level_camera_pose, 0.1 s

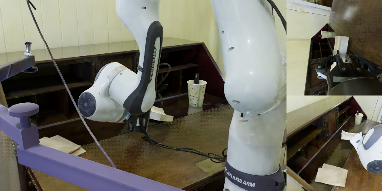R 7 410 1082, 46 37 81, -17 93 -33, 27. Camera 468, 0 30 95, 100 0 0
R502602520546537581483593467027

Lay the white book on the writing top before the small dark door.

R500605522545537581482593467067
